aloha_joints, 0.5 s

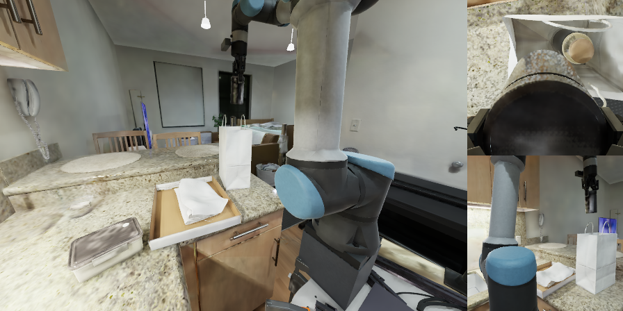R joints -194 -82 64 -75 -90 -88, 562 0 463, 7 -2 -100, 96 -27 7, 64. Camera -130 440 323, 82 -50 -29, -52 -86 1
[-3.381, -1.430, 1.109, -1.315, -1.573, -1.540, 0.75]

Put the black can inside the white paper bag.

[-3.382, -1.359, 1.536, -1.758, -1.571, -1.541, 0.28]
